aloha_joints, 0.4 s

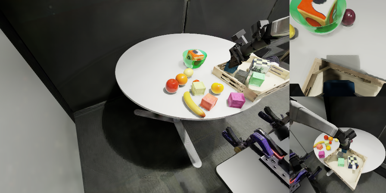R joints -29 135 99 -24 -28 -40, 490 -203 69, 61 21 -77, 33 -94 0, 45. Camera 37 514 559, 67 -23 -71, -40 -91 -8
[-0.498, 2.357, 1.722, -0.424, -0.496, -0.704, 0.61]

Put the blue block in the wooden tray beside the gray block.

[-0.495, 2.357, 1.715, -0.432, -0.501, -0.704, 0.00]
